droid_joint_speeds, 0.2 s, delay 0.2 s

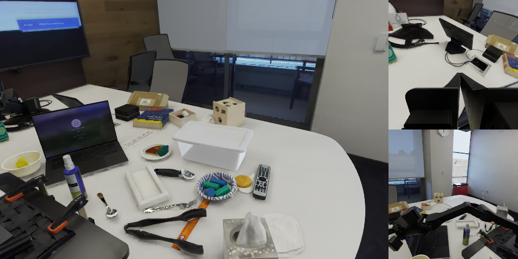R joints 56 156 130 -3 21 -2, 448 552 241, 75 48 -45, 61 -77 20, 0. Camera -40 -629 620, 77 46 -44, 50 -87 -4

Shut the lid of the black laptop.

[-0.10, 0.02, 0.04, -0.01, -0.10, -0.05, 1.00]
